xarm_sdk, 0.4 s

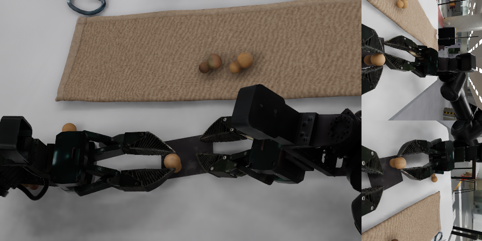R 396 89 10, 13 91 -40, 99 -14 0, 20. L 367 134 30, 10 -97 -24, -99 -10 0, 22. Camera 149 -211 710, 35 41 -84, 14 -91 -39
right.set_servo_cartesian([395.8, 89.0, 10.0, 179.6, -66.2, 82.1])
right.set_gripper_position(175)
left.set_servo_cartesian([367.3, 134.1, 30.2, 179.8, -76.3, -83.8])
left.set_gripper_position(196)

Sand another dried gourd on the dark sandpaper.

right.set_servo_cartesian([392.2, 85.7, 1.2, 181.0, -65.2, 80.8])
right.set_gripper_position(169)
left.set_servo_cartesian([390.2, 141.5, 28.9, 183.2, -75.9, -84.1])
left.set_gripper_position(0)
